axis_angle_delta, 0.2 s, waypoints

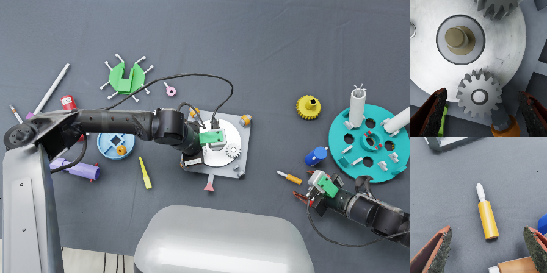R 322 -228 36, 40 65 -64, 85 -53 0, 61. L 384 64 53, 5 -26 -96, -97 -24 1, 61. Camera 159 23 1027, 26 3 -96, 10 -99 0

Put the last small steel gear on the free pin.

right position: 0.0 0.0 0.0; gripper: 6.1
left position: 1.9 2.9 4.8; rotation: 0.20 -0.64 0.75 0.8; gripper: 6.2
